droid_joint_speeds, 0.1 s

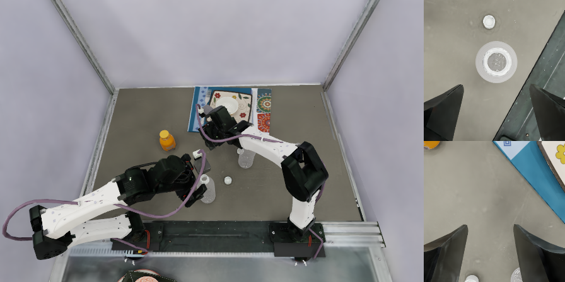R joints 41 106 80 -21 -2 0, 356 12 115, 47 47 -74, 67 -74 -5, 60. L joints -62 56 53 -41 0 0, 129 66 193, 34 -64 -69, -88 -48 1, 87. Camera -141 -25 964, 50 4 -87, 1 -100 -4

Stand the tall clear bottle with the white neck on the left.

[-0.03, 0.01, 0.02, -0.01, -0.04, 0.00, 0.30, 0.00, 0.29, -0.19, 0.46, -0.01, 0.01, 0.00]
